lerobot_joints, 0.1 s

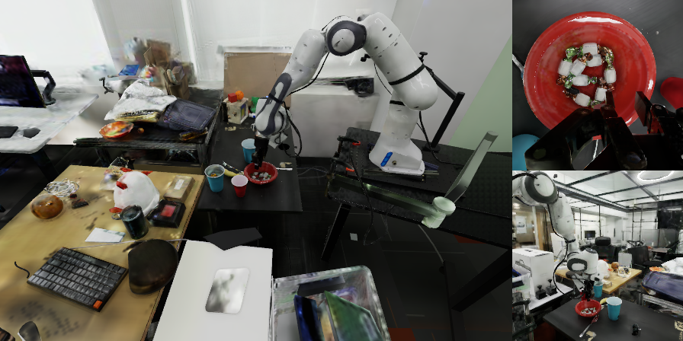R joints 7 47 4 -115 34 164 -17, 561 115 102, 2 22 -98, 11 97 22, 25. Camera 201 1063 926, 28 -71 -64, -93 -37 0
{"j1.pos": 7.0, "j2.pos": 47.3, "j3.pos": 3.7, "j4.pos": -115.3, "j5.pos": 33.9, "j6.pos": 163.9, "j7.pos": -17.4, "grip.pos": 30}

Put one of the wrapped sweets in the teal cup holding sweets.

{"j1.pos": 6.5, "j2.pos": 47.9, "j3.pos": 4.2, "j4.pos": -114.7, "j5.pos": 34.7, "j6.pos": 164.5, "j7.pos": -18.6, "grip.pos": 31}
